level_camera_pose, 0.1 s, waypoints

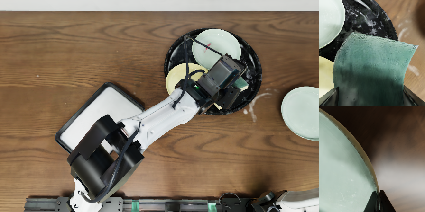R 551 712 166, -15 97 18, 71 24 -66, 3. L 205 661 289, 57 73 39, 71 -19 -68, 55. Camera 789, 0 94 33, 100 1 0
R638678291485597518571524434003 L551665322557573539571481432055

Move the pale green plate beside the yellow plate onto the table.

R639686286479596518568528432000 L551664320557571540571480433044
